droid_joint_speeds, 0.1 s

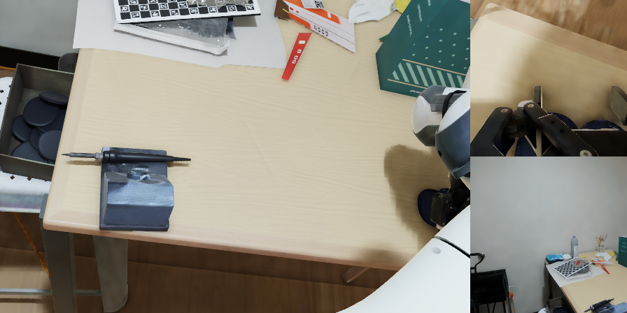R joints -66 59 9 -78 -39 112 -37, 223 -604 9, -57 -1 -82, -1 100 0, 71. Camera 39 193 867, 42 -40 -82, -34 -90 26

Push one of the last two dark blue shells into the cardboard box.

[0.00, 0.00, 0.00, 0.00, 0.00, 0.00, 0.00, 0.20]
